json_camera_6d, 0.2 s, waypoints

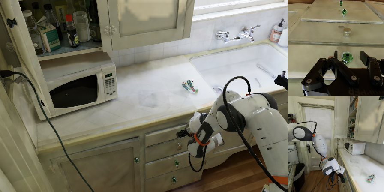R 240 233 1545, -17 34 92, -94 23 -26, 62. Camera 1075, 0 -74 -68
{"arm": {"position": [0.240, 0.233, 1.545], "rotation": [0.305, 0.909, -0.284, -0.937, 0.234, -0.258], "gripper": 0.062}}

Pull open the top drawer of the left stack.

{"arm": {"position": [0.238, 0.232, 1.558], "rotation": [0.290, 0.900, -0.325, -0.947, 0.219, -0.236], "gripper": 0.062}}
